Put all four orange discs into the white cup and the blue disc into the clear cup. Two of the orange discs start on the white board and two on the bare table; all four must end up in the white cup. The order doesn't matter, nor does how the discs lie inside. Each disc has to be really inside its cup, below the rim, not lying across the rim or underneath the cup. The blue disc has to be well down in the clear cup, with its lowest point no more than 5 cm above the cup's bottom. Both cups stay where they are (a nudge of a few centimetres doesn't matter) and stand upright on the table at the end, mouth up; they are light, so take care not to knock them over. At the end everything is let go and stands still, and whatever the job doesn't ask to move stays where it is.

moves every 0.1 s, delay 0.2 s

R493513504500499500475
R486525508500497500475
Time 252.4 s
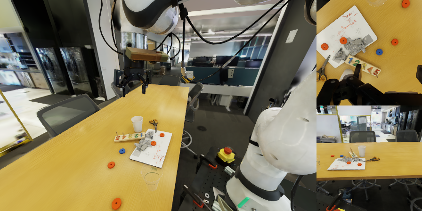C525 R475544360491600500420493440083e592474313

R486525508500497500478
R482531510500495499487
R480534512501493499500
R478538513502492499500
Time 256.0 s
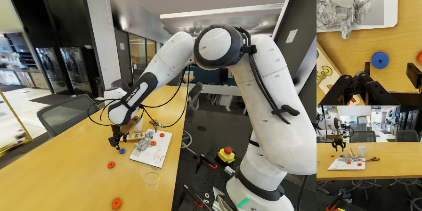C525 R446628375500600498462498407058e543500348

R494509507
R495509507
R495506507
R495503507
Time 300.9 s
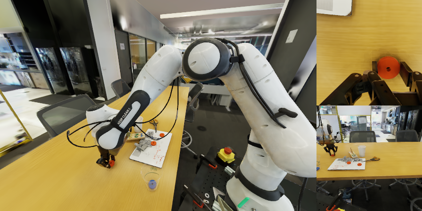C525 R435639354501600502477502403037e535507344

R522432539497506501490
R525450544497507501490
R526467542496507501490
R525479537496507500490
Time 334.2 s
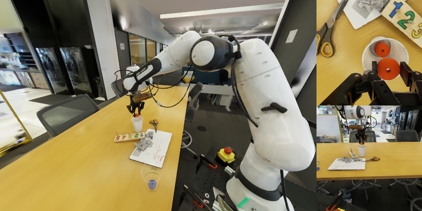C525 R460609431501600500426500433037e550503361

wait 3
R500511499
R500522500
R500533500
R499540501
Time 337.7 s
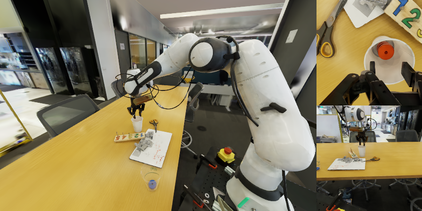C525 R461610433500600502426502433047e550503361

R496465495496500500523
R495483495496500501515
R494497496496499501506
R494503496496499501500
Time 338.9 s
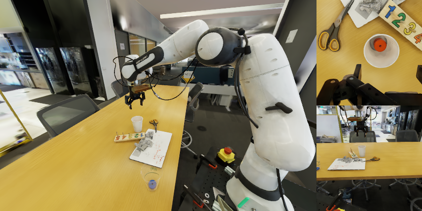C525 R461593431500600500426500433083e553498358

hold
hold
hold
hold
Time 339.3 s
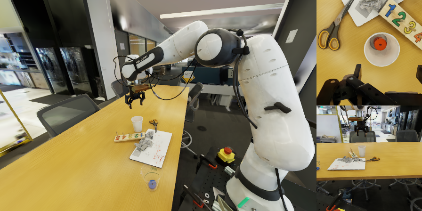C525 R460593432500600500426500433083e553499359

hold
hold
hold
hold
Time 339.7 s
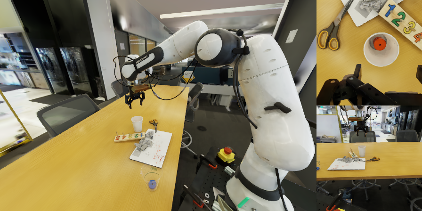C525 R460593432500600500426500433083e553499359

hold
hold
hold
hold
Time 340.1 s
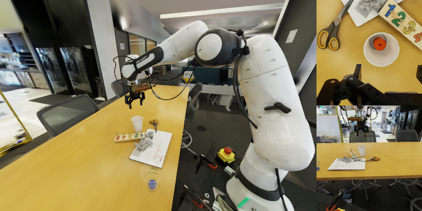C525 R460593432500600500426500433083e553499359

hold
hold
hold
hold
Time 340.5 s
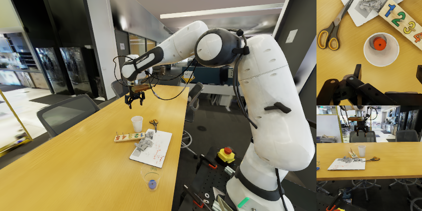C525 R460593432500600500426500433083e553499359

done
